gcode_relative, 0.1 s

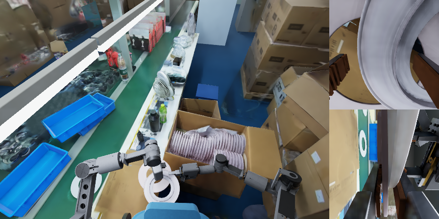R 308 2 165, -14 99 0, 0 0 100, 9. L 304 81 181, -5 -4 -100, -94 -34 6, 59. Camera -43 10 1081, 69 4 -72, 3 -100 -2

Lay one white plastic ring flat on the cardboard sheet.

T1 G91 G1 X0.0 Y0.0 Z0.0 A0.0 B0.0 C0.0 S5.6
T2 G91 G1 X0.1 Y-0.1 Z0.9 A0.0 B0.0 C0.0 S58.7
